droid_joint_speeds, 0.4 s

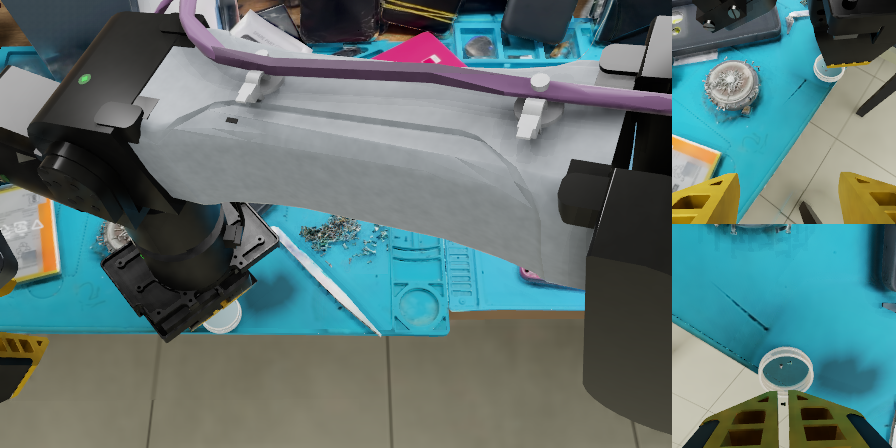R joints 67 137 119 -72 0 27, 181 115 42, 0 0 -100, 64 -77 -1, 1. L joints 15 37 24 -59 41 63, 150 238 94, 41 -58 -71, -82 -58 -1, 46. Camera -9 19 537, 46 0 -89, -1 -100 0

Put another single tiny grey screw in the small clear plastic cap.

[0.00, -0.02, -0.12, 0.09, 0.00, 0.00, 1.00, 0.00, 0.00, 0.00, 0.00, 0.00, 0.00, 0.50]
